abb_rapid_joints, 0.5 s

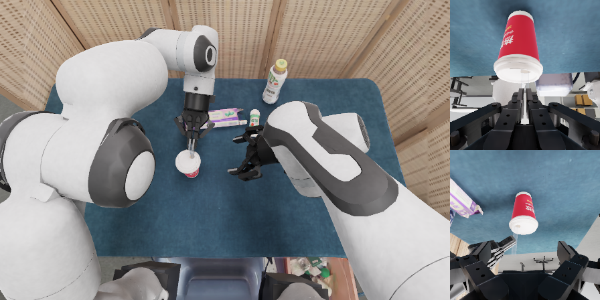R joints 1 -16 16 -152 69 130 17, 391 -7 233, 5 71 -71, -100 8 1, 85. L joints -5 37 -10 -89 -3 71 -57, 443 125 168, -81 7 -58, -7 -100 -3, 3. Camera 151 5 864, 37 2 -93, 9 -100 1
T_ROB_R: MoveAbsJ [1.1,-16.5,16.1,-151.9,69.3,130.5,16.7], vmax, fine, tool0;
T_ROB_R: g_MoveTo 84.6;
T_ROB_L: MoveAbsJ [-4.8,36.6,-9.6,-89.3,-2.7,71.3,-56.7], vmax, fine, tool0;
T_ROB_L: g_MoveTo 3.4;

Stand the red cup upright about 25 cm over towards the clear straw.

T_ROB_L: MoveAbsJ [-4.8,35.8,-9.6,-90.8,-2.9,72.1,-58.3], vmax, fine, tool0;
T_ROB_L: g_MoveTo 0.0;
